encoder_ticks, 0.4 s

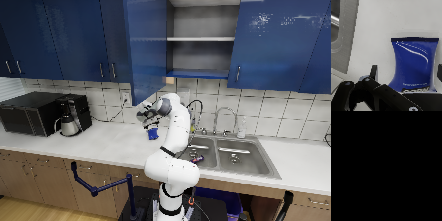R joints -5 48 44 -86 -62 120 35, 695 284 316, 31 -22 -92, -33 89 -32, 88. Camera -556 -90 1069, 90 18 -40, 20 -98 0
1988,2590,2544,1070,1346,3417,2447,88

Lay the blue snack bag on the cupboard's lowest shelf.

2050,2676,2538,1234,1384,3352,2369,88
